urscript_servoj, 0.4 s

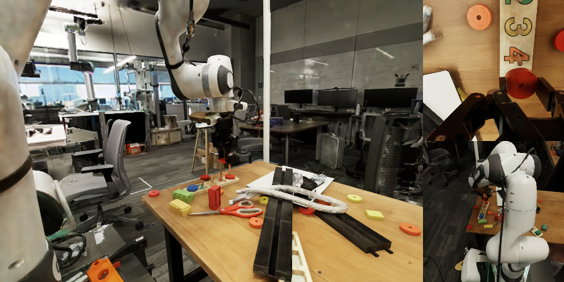R joints 7 25 18 -115 -14 140 38, 565 244 99, 3 -1 -100, 9 100 -1, 36. Camera 76 -304 319, 60 77 -21, 78 -62 -3
servoj([0.1199, 0.4288, 0.3067, -2.0003, -0.2423, 2.4368, 0.6624])
rq_move(145)

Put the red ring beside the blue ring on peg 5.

servoj([0.1139, 0.5131, 0.3066, -1.8800, -0.2327, 2.3708, 0.6103])
rq_move(254)
